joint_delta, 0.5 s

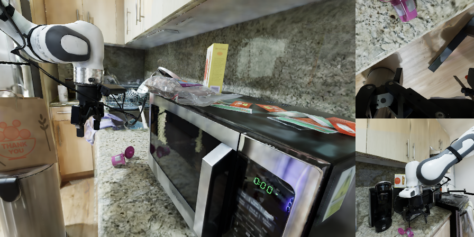R joints 23 4 -8 -122 -1 121 -112, 510 131 131, -8 -5 -100, -78 -62 9, 88. Camera 315 -465 366, 70 66 -28, 70 -71 7

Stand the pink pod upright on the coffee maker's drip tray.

R469615501618511460290500
